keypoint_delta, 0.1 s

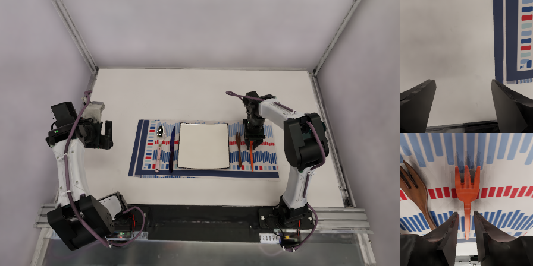R 214 920 458, 1 100 -2, 100 -1 -3, 20. L -368 788 411, 8 84 54, 99 -1 -13, 70. Camera 942, 0 87 49, 100 0 0

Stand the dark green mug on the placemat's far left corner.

R502452501496500500505500499 L500500500504500499495500500
